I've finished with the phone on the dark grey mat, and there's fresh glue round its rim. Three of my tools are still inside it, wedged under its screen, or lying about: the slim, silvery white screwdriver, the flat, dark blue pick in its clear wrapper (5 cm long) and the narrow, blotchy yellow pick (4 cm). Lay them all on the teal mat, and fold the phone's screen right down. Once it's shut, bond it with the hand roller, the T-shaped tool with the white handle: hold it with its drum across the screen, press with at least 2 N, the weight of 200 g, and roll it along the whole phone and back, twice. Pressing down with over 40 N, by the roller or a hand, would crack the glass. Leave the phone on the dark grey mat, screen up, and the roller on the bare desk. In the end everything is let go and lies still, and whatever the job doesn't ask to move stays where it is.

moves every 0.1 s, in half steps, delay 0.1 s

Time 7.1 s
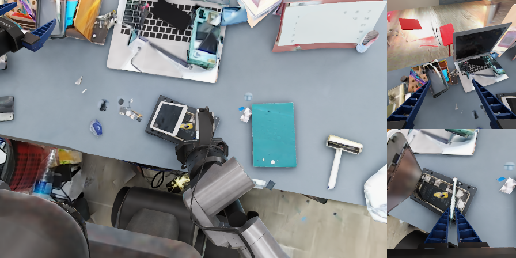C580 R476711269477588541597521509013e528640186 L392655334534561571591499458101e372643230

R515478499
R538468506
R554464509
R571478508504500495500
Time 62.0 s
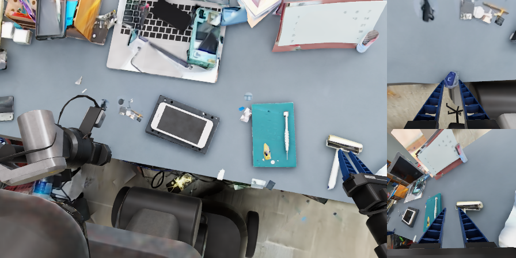C580 R563695259475557578585552490029e553608165 L407716258499600500598501479034e350628237

hold
hold
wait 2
L499500497
L499500497500500500514
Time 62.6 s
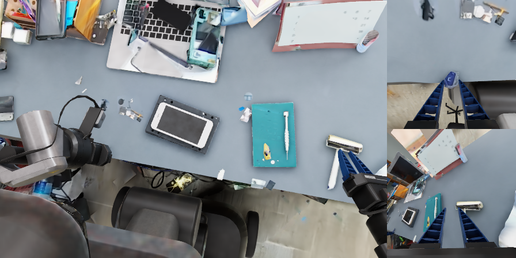C580 R563695259475557578585552490029e553608165 L408716258499600500598501480034e350629234

L499500497500500500510e502504488
L500500500500500500505e501504490
hold
hold
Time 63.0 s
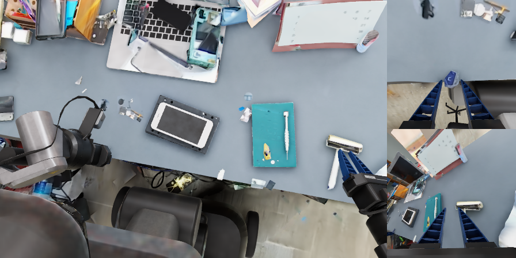C580 R563695259475557578585552490029e553608165 L407716257499600500598501480044e350630233

hold
L499498496
L497498491
L497498489
L498504493e503508476
L501508498e508512475
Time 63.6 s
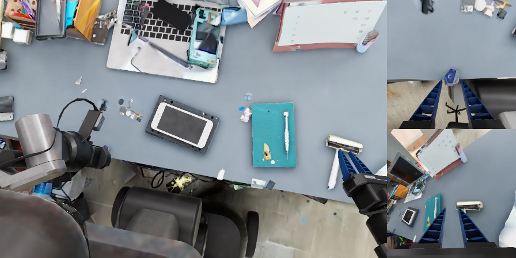C580 R563695259475557578585552490029e553608165 L407716256499600500598501480044e350630232

L501510498
L500508500
L499504502
hold
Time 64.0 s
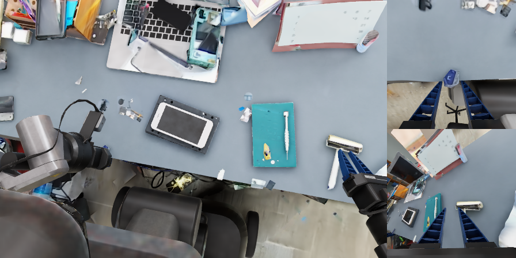C580 R563695259475557578585552490029e553608165 L407717256499600500598501480044e351631229

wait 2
L500500500500500500495
L500500500500500500495
L500500500500500500494
L500500500500500500494
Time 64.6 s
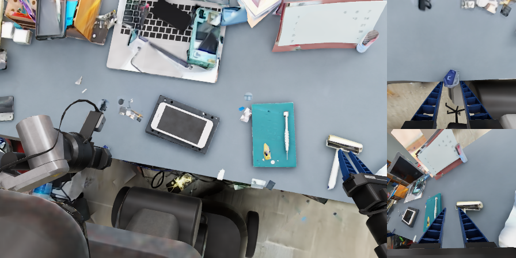C580 R563695259475557578585552490029e553608165 L407717255499600500598501480040e351631229

L500500500500500500494
L500500500500500500494
L500500500500500500494
L500500500500500500494
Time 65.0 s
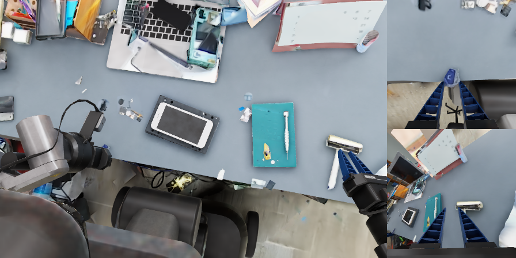C580 R563695259475557578585552490029e553608165 L407717255499600500598501480031e351631229

L500500500500500500494
L500500500500500500494
L500500500500500500494
L500500500500500500494
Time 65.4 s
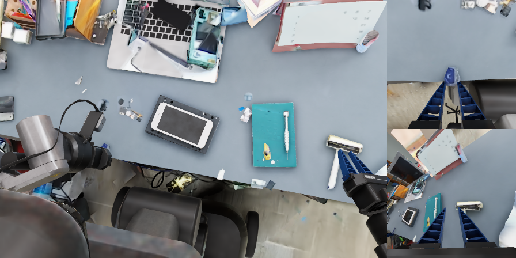C580 R563695259475557578585552490029e553608165 L407717255499600500598501480025e351631229

L500500500500500500494
L500500500500500500495
L500500500500500500495
L500500500500500500507
hold
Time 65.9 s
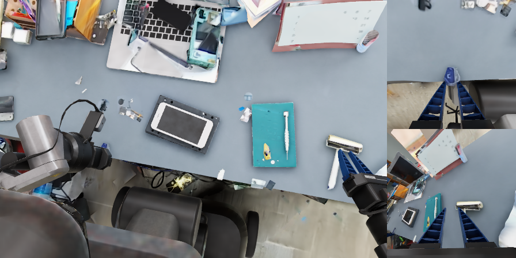C580 R563695259475557578585552490029e553608165 L407717255499600500598501480024e351631229

hold
hold
L497500497500512500500
L494500494500524500500
L494500494500518500500
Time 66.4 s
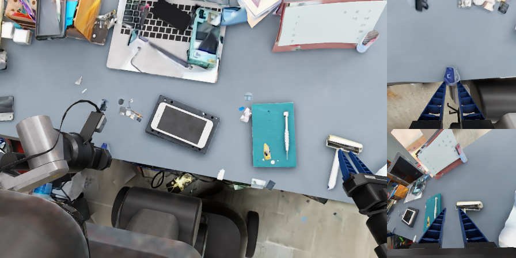C580 R563695259475557578585552490029e553608165 L407718255499600500597501474024e351631230

L497498495500518500500
L499498497501526498500
L499498497501530498500
L495498496500530500500
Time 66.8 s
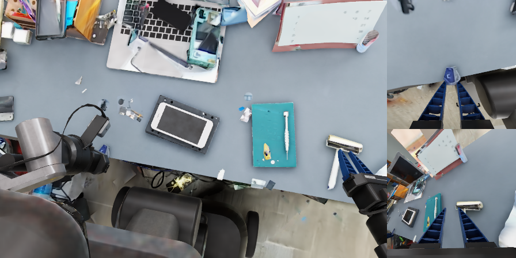C580 R563695259475557578585552490029e553608165 L405718254500600500591500458023e349629231

L501498498500516500500
Le497492516
Le498494514
hold
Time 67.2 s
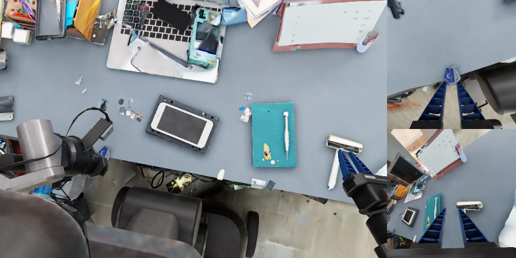C580 R563695259475557578585552490029e553608165 L405718254499600500586501450023e348627234

hold
hold
L501498498500500500528
L500500500500500500528
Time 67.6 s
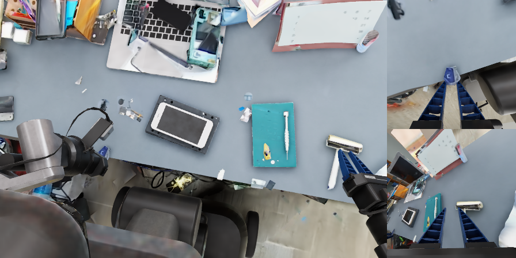C580 R563695259475557578585552490029e553608165 L405717254499600500586501450028e348627234

L500500500500500500517
hold
hold
hold
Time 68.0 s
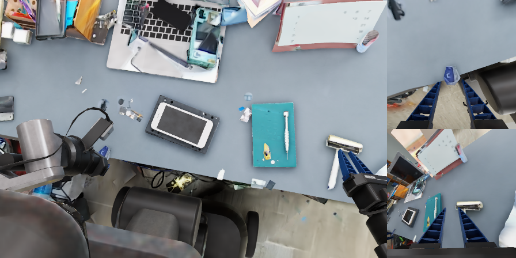C580 R563695259475557578585552490029e553608165 L405717254499600500586501450050e348627234

hold
L502500501500486500500
L504500501500472500500
L506500502500468500500
L506502502500466500500
L506502502500466500500
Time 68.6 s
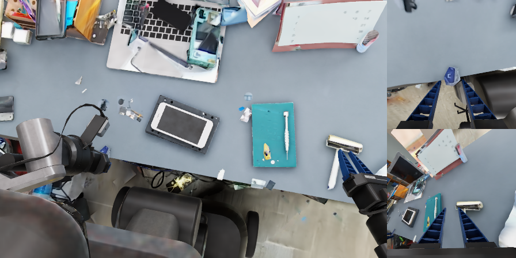C580 R563695259475557578585552490029e553608165 L406717254500600500594500467050e349629232

L504502501500466500500
L503500505500482500500
L501500509e513514479
L501500509e513514479
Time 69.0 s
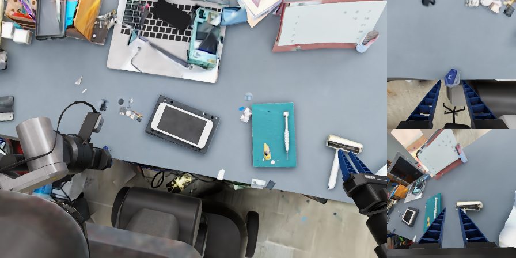C580 R563695259475557578585552490029e553608165 L407717255499600500599501484050e351631229

hold
hold
hold
hold
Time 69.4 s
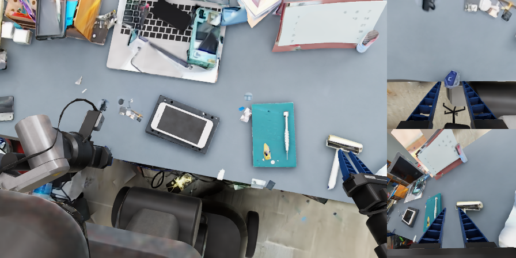C580 R563695259475557578585552490029e553608165 L407717256500600500599500484050e352632227

L500502500500500500495
L500502500500500500495
L500500500500500500494
L500500500500500500494
L500500500500500500494
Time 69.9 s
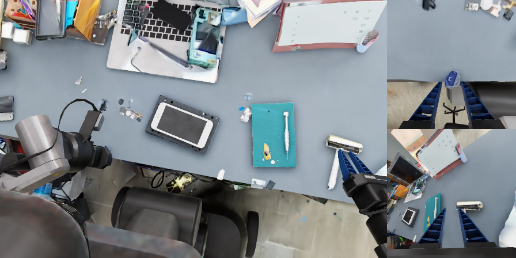C580 R563695259475557578585552490029e553608165 L407718256499600500599501484044e352632227

L500500500500500500494
L500500500500500500494
L500500500500500500494
L500500500500500500494
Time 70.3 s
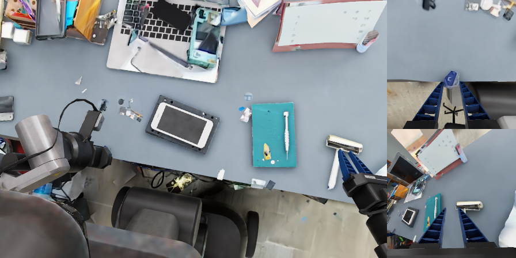C580 R563695259475557578585552490029e553608165 L407718256499600500599501484036e352632227

L500500500500500500494
L500500500500500500495
L500500500500500500495
L500500500500500500507
hold
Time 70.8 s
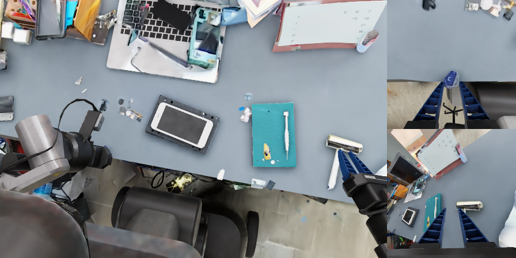C580 R563695259475557578585552490029e553608165 L407718256499600500599501484035e352632227

hold
hold
L500494500
L500490500
L501484498
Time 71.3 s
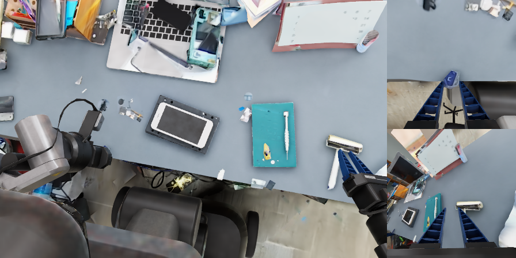C580 R563695259475557578585552490029e553608165 L407717256499600500599501484035e352632227

L501482498
L501488498
L500496500e501502490
Le503504490
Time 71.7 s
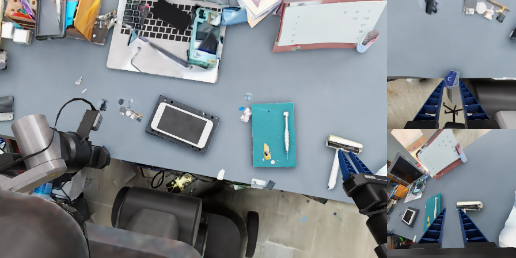C580 R563695259475557578585552490029e553608165 L407714256499600500599501484035e352632227

hold
hold
hold
L513480512505512497500
L525462527512526495500
